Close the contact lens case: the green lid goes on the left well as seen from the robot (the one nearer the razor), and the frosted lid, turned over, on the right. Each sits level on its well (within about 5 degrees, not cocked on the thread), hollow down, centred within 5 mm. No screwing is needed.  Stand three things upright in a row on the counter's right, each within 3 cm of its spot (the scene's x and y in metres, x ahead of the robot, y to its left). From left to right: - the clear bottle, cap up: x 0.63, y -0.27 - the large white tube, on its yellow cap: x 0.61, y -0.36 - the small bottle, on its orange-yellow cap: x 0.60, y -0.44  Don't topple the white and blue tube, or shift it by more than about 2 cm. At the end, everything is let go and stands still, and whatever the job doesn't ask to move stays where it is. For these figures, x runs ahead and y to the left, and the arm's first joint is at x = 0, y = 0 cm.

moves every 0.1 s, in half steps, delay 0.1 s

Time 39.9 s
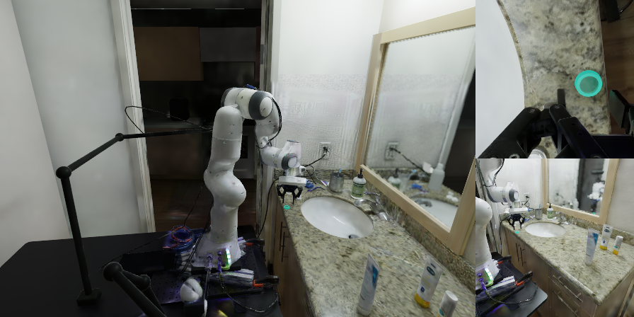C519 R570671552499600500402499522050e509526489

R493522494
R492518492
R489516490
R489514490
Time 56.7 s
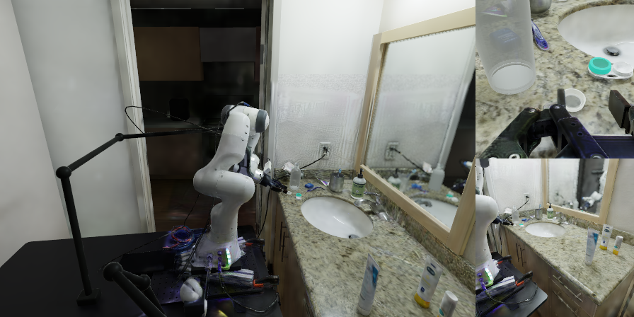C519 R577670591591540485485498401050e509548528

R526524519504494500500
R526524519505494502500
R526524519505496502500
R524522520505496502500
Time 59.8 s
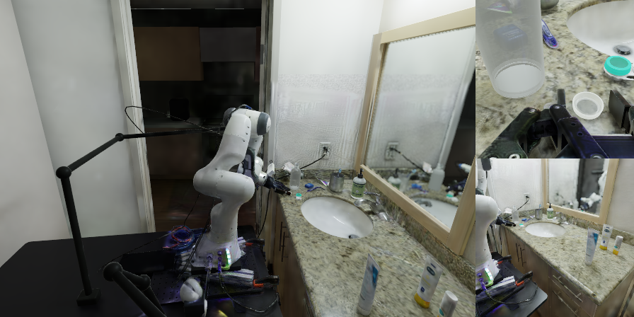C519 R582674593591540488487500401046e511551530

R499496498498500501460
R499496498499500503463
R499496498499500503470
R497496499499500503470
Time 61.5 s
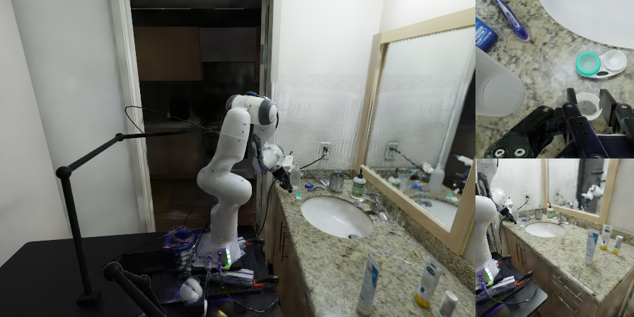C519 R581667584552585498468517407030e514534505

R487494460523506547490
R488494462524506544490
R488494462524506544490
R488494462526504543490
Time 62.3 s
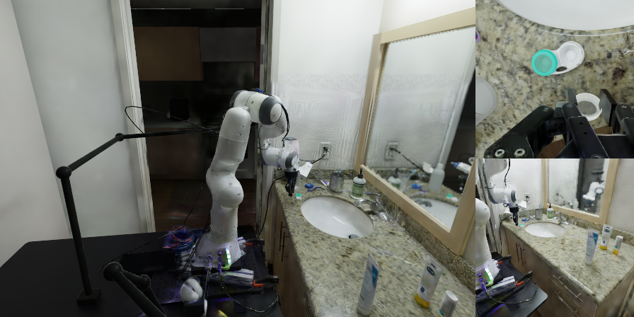C519 R579666572508598519449520416030e518530490

R487496464524504544490
R486496469524504546490
R486496473525502548490
R489494479528502549490
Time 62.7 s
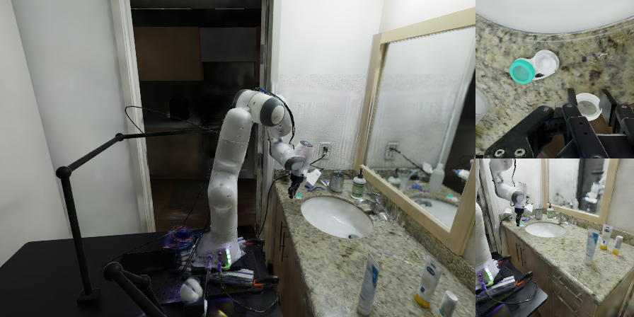C519 R578666564489595529440517421030e521530484

R492492486531502550490
R496492491533504551490
R499492492534504553490
R501498497536506552490
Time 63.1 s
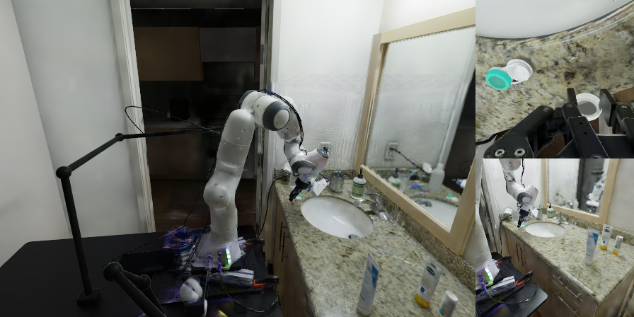C519 R576667557469587539434510426030e526532477

R503500501536506552490
R504508509537506549490
R506512513535506546490
R508510518531504537490
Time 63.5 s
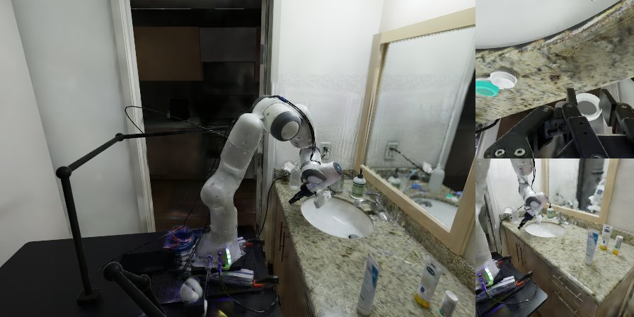C519 R575669554453572551428503430030e536538470

R509508520526502530490
R510504522521500523490
R510504522519500518490
R511504519518500516490
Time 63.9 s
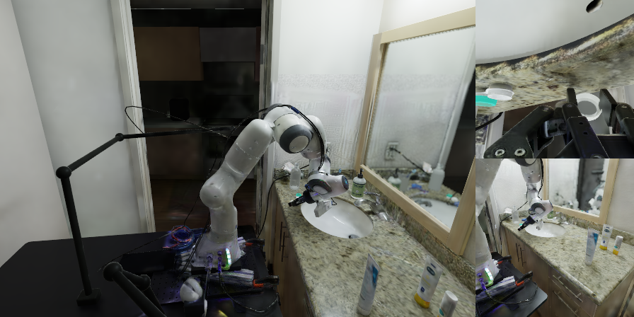C519 R575672555447562557426499432030e544545466

R509502516517500514490
R510498513514498511490
R509494511512498508490
R509492511511498506490
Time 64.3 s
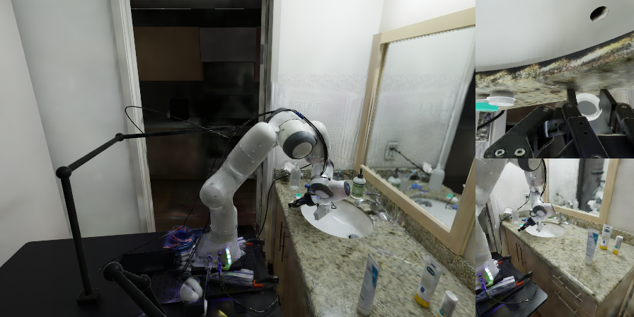C519 R575673555445558560426498433030e547549464

R508494509511498504490
R508494509511498504490
R507494510511498504490
R506494508508498503490
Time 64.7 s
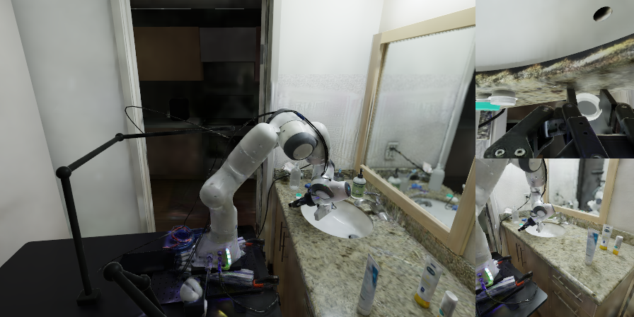C519 R576673556444557560426498433030e548550464

R505494507505498502490
R503494503
R501496502
R499496498
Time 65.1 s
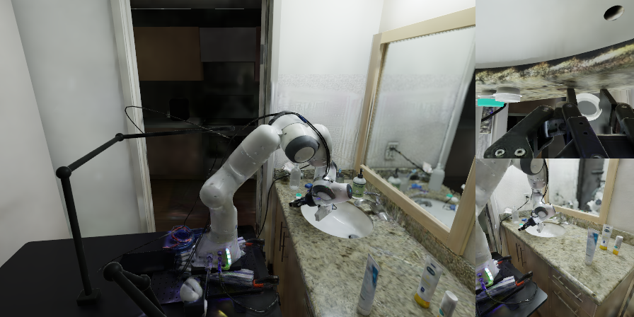C519 R577673557443554562427500432030e549551464

hold
hold
hold
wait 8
R495500498
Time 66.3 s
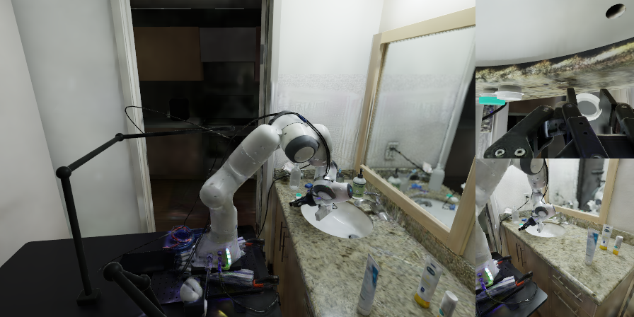C519 R577672557443554561427500432030e549551464

R496502500
hold
hold
hold
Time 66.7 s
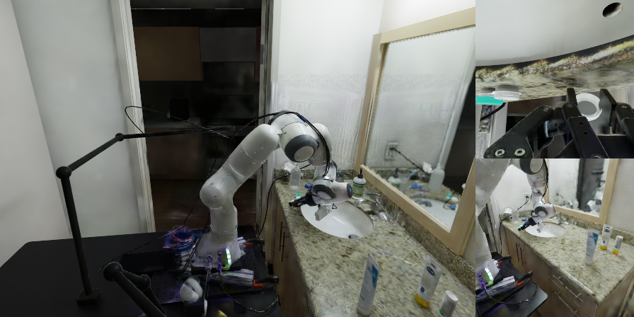C519 R576672557443555561427499432030e549551464

hold
hold
R503500501500502500520
R503500501500502500520
R503500501500502500520
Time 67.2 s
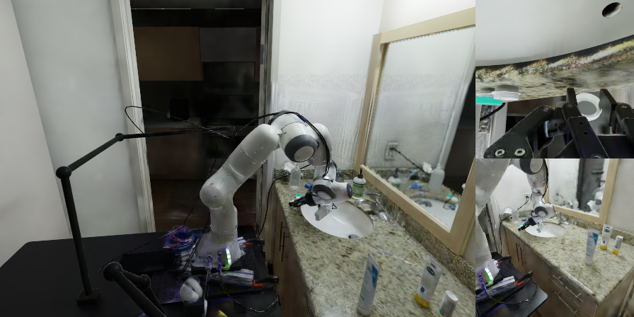C519 R576672557443555561427499432037e549551464

R503500501500502500512
hold
hold
R502490499494504496500
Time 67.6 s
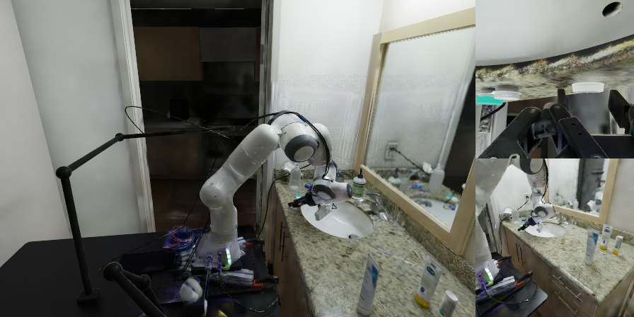C519 R576672557443554561427499432049e548550464

R502478499489506494500
R502472499477510486500
R501470497464516478500
R497474497456518474500
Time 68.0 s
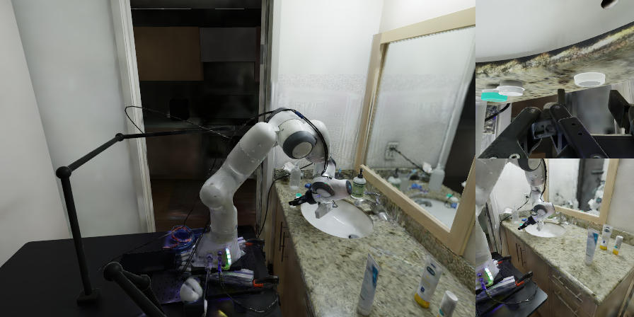C519 R578669557447560560424498436049e544545466

R493476494450520471500
R492484492448520470500
R493488490450522470500
R497496488450522470500
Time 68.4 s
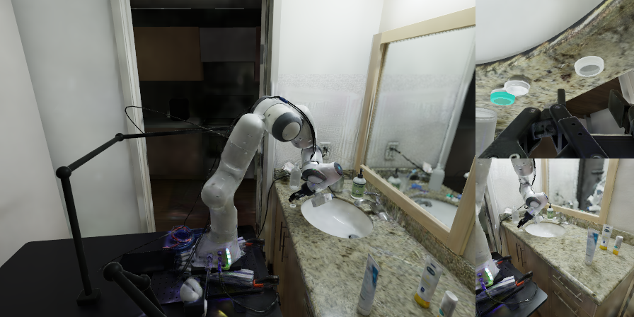C519 R577666558462579549417494445049e532535474

R499500483450520470500
R503504481448520470500
R505504482450520470500
R507504486451520469500
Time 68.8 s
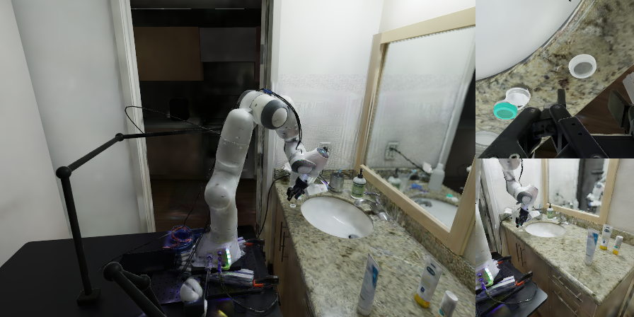C519 R577666557478593530411493455049e521530482

R508502488451520469500
R507502490454520470500
R508502494454522470500
R510502498468516477500
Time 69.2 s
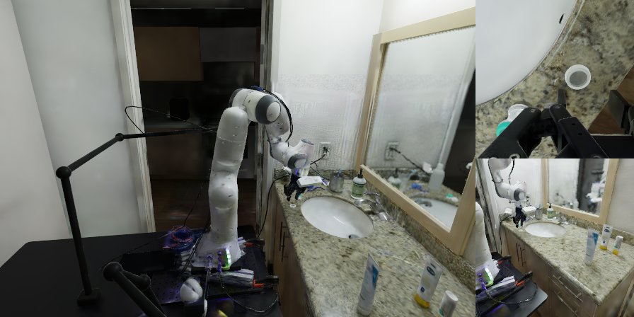C519 R577666555493600507406496466049e515528486

R509502500483510486500
R510502498492504492500
R513502494
R511504495
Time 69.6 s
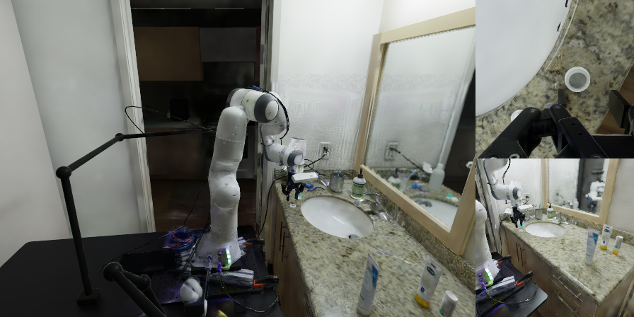C519 R577666556499600501405499470049e514528488

R508504499
R505502502
R502502505
R502502505
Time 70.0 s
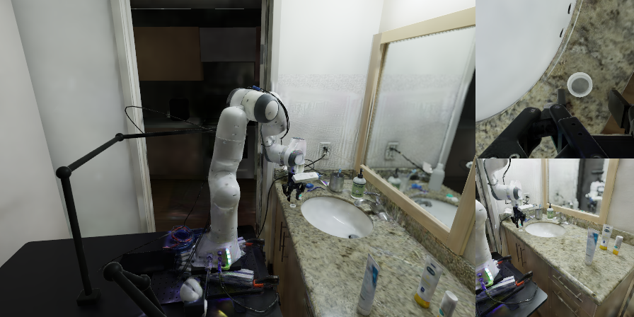C519 R577666555500600500405500470049e514528488

R502502505
R502502505
R503502503
R502504504
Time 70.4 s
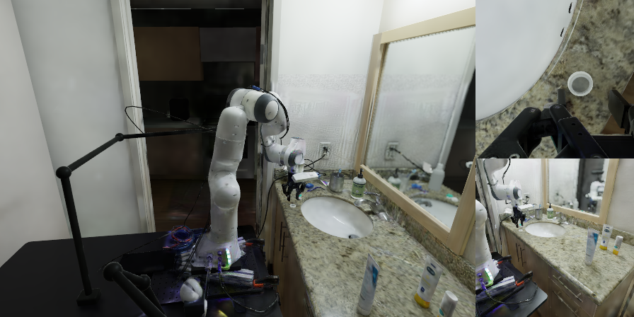C519 R577666555501600500405500470049e514528488

R501504502
R501504502
hold
hold
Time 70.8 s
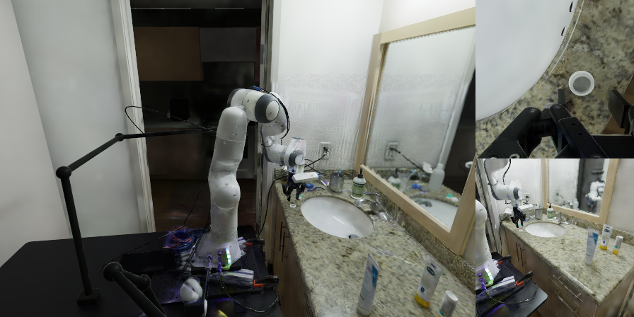C519 R578667555500600500405500470049e515528488

hold
hold
hold
R499512498
R499522498
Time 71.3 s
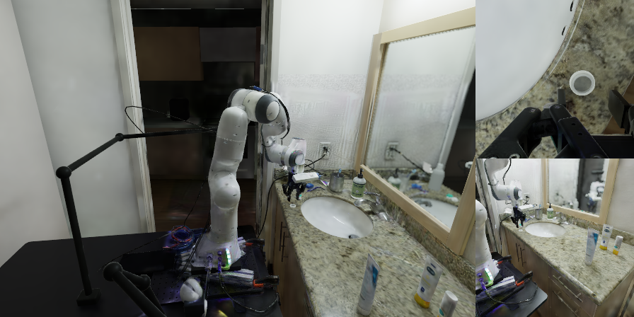C519 R578667556500600500405500470049e515528488

R499530498
R500532500
R502530504
R502522505
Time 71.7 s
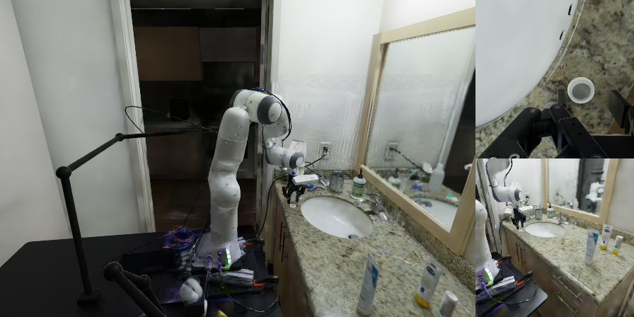C519 R577671554499600498405499469049e518529488

R502520505
R502518505
R502514505
R502512505
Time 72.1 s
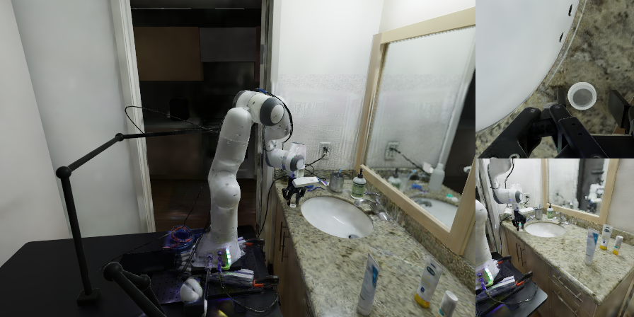C519 R577673554499600498405498469049e520530489

R503512507
R503508507
R503506507
R501504508
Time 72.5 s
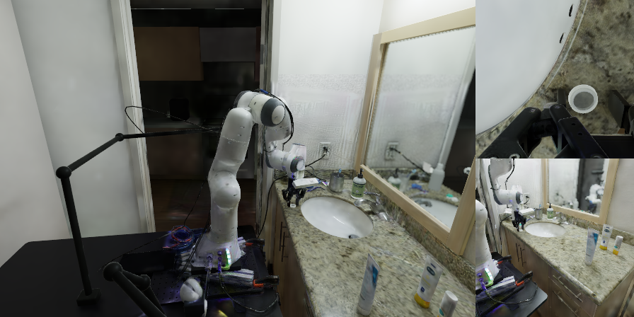C519 R577675554499600498405498469049e521531489

R503502507
R503502507
R500502504
hold
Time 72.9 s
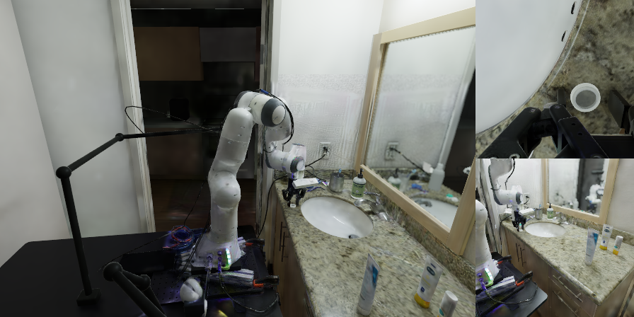C519 R578675555500600499405499470049e521531489

hold
hold
R498500496
R498500496
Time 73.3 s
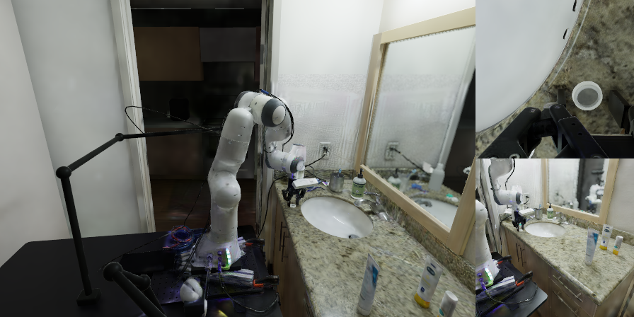C519 R578675555500600500405500470049e521531489

R498500496
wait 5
R499496498500500500460
R499496498500500500460
R500496500500500500460
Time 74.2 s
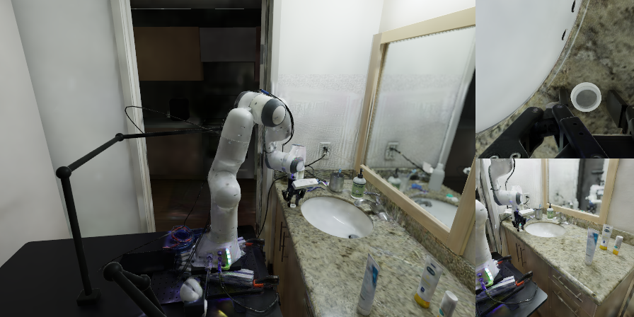C519 R578675555500600500405500470037e521531489

R499496498500500500464
R497490499500500500470
R497492497501500502470
R497478499501502502470
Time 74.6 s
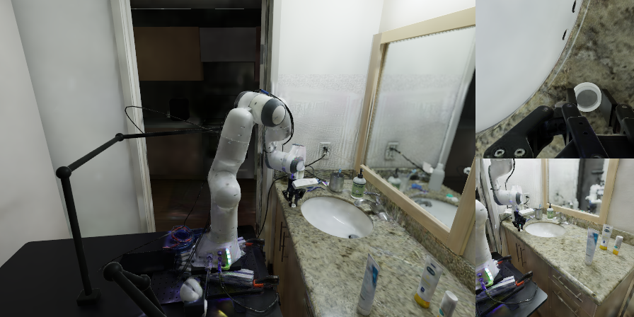C519 R578675555500600500405500470030e521531489

R497466499
R501456506499508503490
R503450512499510503490
R509448526498514505490
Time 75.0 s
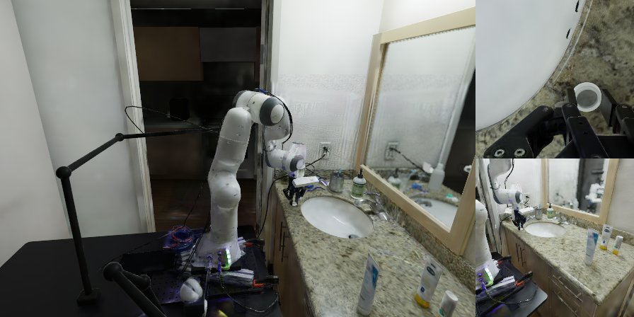C519 R579671556502600501404502472030e519530489

R517450538498518505490
R522458551499520507490
R526468560499520507490
R516482547500514509490
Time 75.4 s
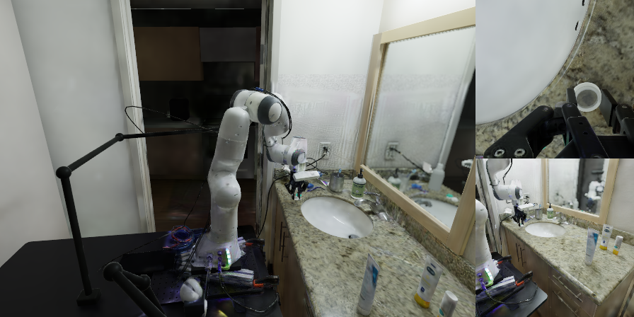C519 R583664561504600501402504480030e518529489

R516494547498514510490
R518504542498512510490
R521508543498512510490
R517508534497508508490
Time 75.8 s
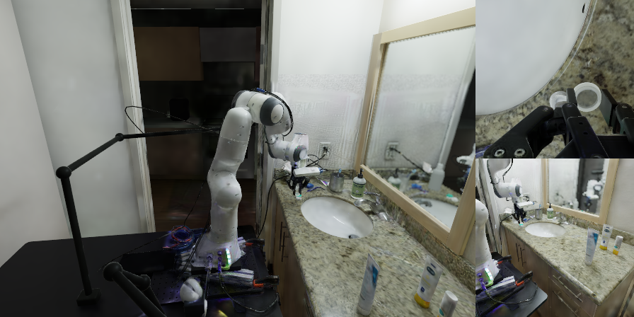C519 R586662566503600501401503487030e520531491

R517510530497508508490
R515510524496506506490
R515510524496506506490
R512508523494506507490
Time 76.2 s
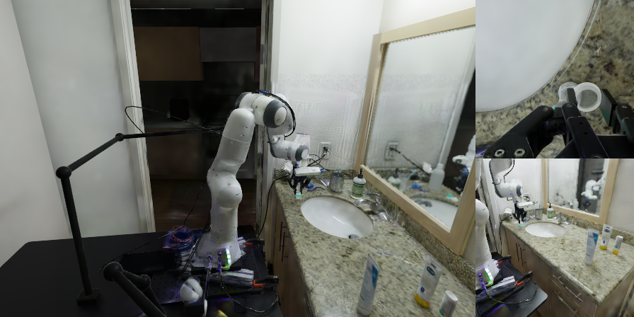C519 R588663570502600502401502490030e523533492

R512508523494506507490
R512508523496506506490
R511508519496504506490
R508508514496502506490
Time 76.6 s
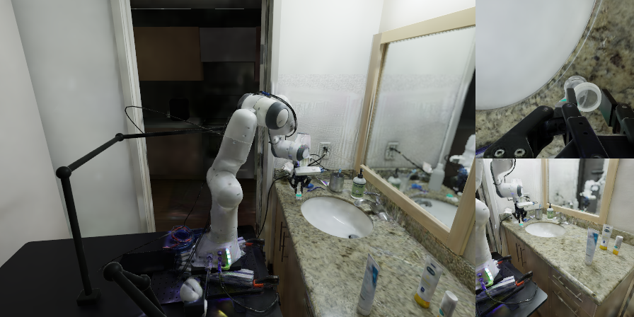C519 R589664572502600502400502493030e525534493

R506506508496502506490
R502506505495502504490
R502504504493500505490
R502504504493500505490
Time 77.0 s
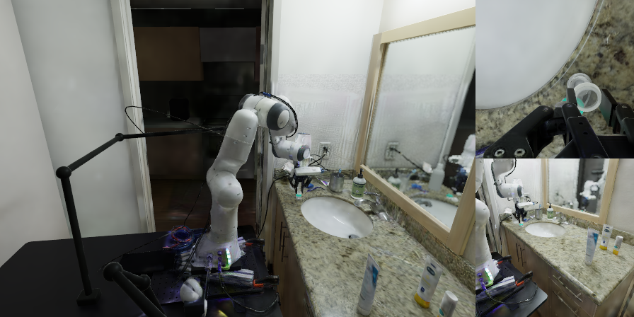C519 R590664573502600501400502493030e526535494

R502504505495500504490
R502504505
R501504502
R500502500
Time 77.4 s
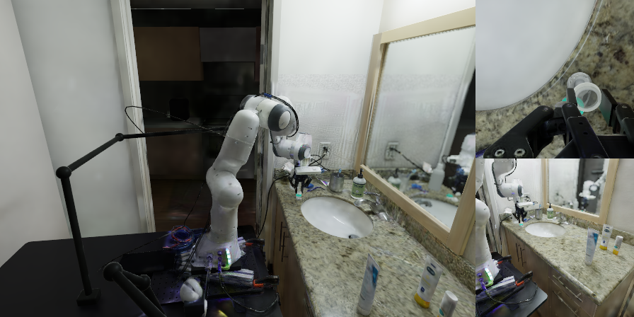C519 R590665574500600499400500494030e527536495

hold
hold
hold
hold
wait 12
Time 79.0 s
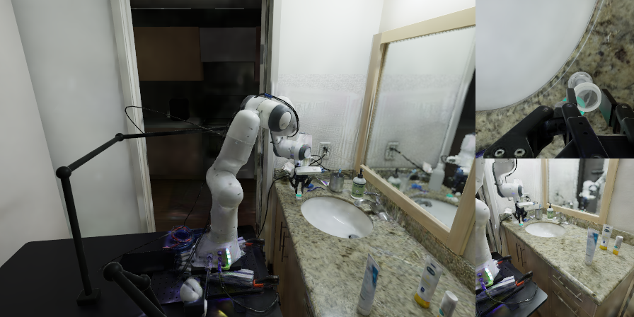C519 R590665574500600499400500493030e527536495

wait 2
R498514496
R498522496
R501530497
R503526501
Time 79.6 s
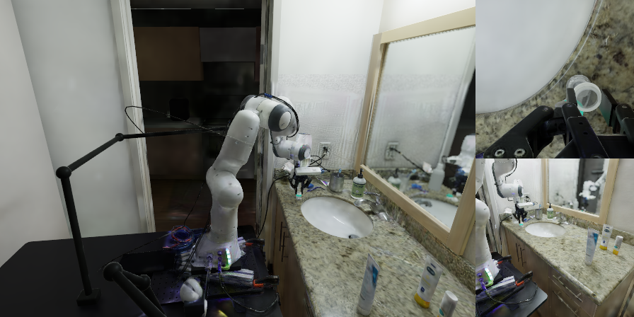C519 R589666572499600498400499493030e527536495

R505528507
R508530509
R509528511506500499490
R510528513506500499490
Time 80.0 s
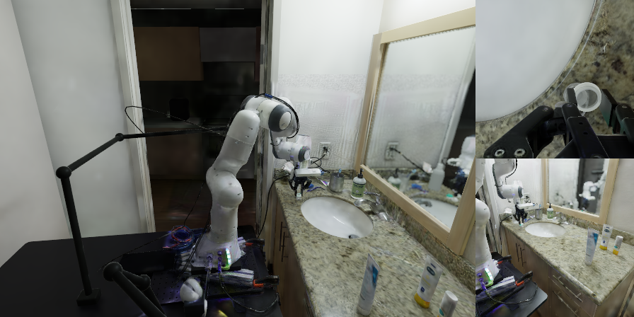C519 R589668571499600497400499494030e528536495

R509528516506500499490
R509528516506500499490
R509528516506500499490
R509526516506500499490
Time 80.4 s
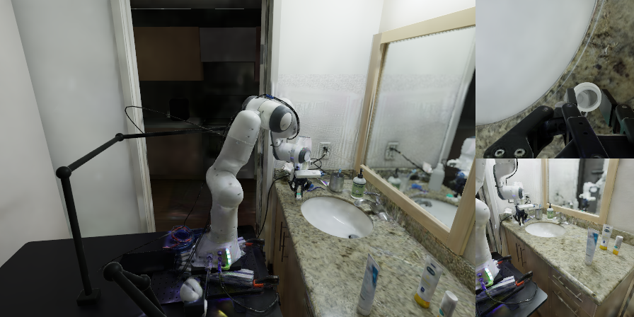C519 R589669571499600497400498494030e528537495

R509524516505500498490
R509524516506500499490
R506522515
R506522515
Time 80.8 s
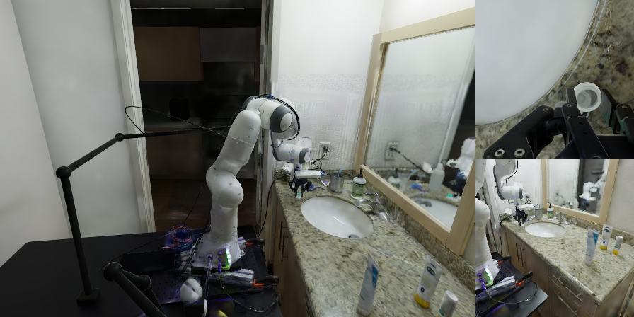C519 R589670571499600497400499494030e529537495

R506522515
R508518514
R507516512
R506510508
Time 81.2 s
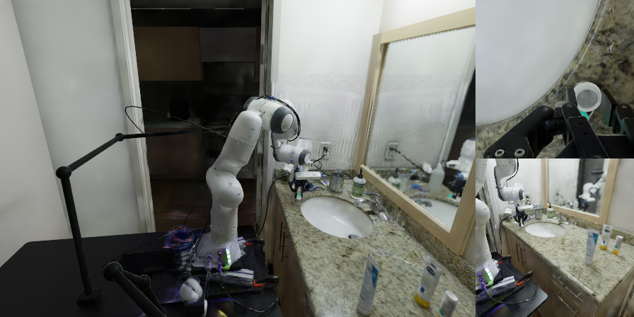C519 R590672572499600499400499494030e530538496

R505502507
R504498505
R503494503
R503496503
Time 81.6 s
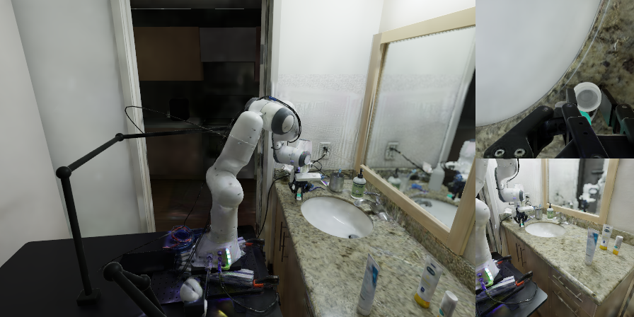C519 R590673573499600500400499494030e531539496

R503496501
hold
hold
hold
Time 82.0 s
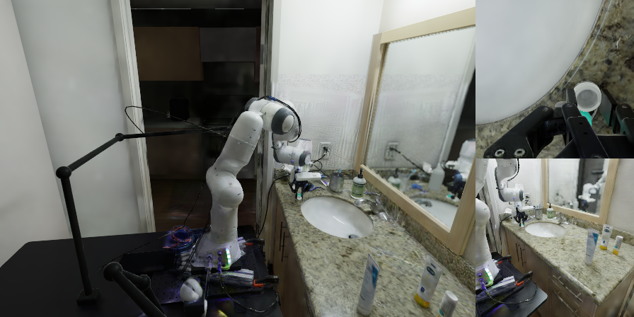C519 R590672573499600500400499494030e531539496

hold
R497500499498498501520
R497500499498498501520
R497500499498500501520
R497498499498500501512
